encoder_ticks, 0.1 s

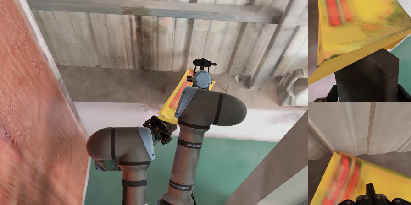R joints 60 -30 95 -180 -88 -5, 710 -463 677, 38 -18 -91, -43 -90 0, 1. L joints -107 -161 -104 26 62 38, 538 -223 614, 30 -59 -75, -89 -45 0, 85. Camera -95 33 2564, 37 -12 -92, -31 -95 0
2726,1701,3130,5,1052,1992,1,827,217,863,2348,2752,2477,85

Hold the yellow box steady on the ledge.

2726,1702,3130,5,1052,1992,0,838,208,851,2372,2740,2483,88
